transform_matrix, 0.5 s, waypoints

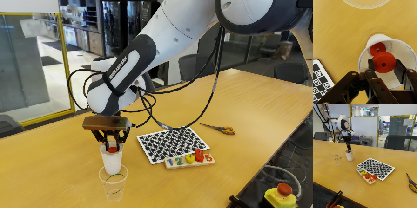R 639 85 108, 0 -4 -100, 75 66 -2, 37. Camera 105 450 593, 60 -68 -42, -74 -68 4
matrix: -0.657 0.754 0.001 0.639 0.753 0.657 -0.039 0.085 -0.030 -0.025 -0.999 0.108; gripper: 0.037

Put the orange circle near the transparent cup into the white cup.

matrix: -0.666 0.746 -0.004 0.641 0.746 0.666 -0.003 0.090 0.000 -0.005 -1.000 0.085; gripper: 0.000
